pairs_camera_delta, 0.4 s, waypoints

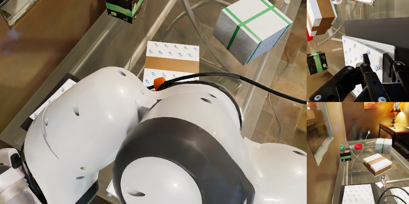R -228 119 750, 42 -36 84, -38 77 52, 28. Camera 801, 6 -45 -89

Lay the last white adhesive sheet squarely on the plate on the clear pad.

position x=+8 y=+5 z=-4 rotation rx=-2.9 ry=-0.9 rz=-0.5 grip=+41
